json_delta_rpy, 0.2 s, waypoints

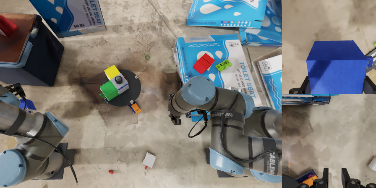R 208 -141 291, 0 1 -100, -100 -9 0, 23. L 282 721 112, -12 18 -98, -81 -58 0, 79. Camera 75 7 945, 33 -1 -94, -1 -100 1

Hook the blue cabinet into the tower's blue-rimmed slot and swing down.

{"right": {"position": {"x": -0.1, "y": 0.2, "z": 0.0}, "grip": 0.26}, "left": {"position": {"x": -3.1, "y": -34.5, "z": 24.7}, "rotation": {"roll": -4.1, "pitch": -4.2, "yaw": 4.4}, "grip": 0.45}}
